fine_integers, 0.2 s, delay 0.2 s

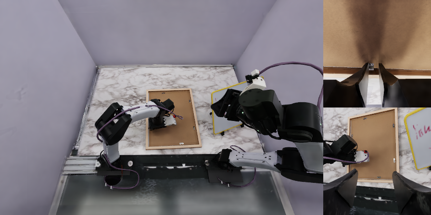R 155 -189 387, 81 21 -55, 2 -94 -33, 60. L 210 96 24, -2 1 -100, -99 -16 2, 18. Camera -112 42 853, 49 -1 -87, -1 -100 0
15534,-18936,38682,-25161,1952,-12893,5979,21043,9637,2392,23947,-20277,-393,1774

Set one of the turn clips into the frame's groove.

15550,-18944,38669,-25141,1980,-12905,6046,21805,10191,4017,28075,-15340,1221,1900
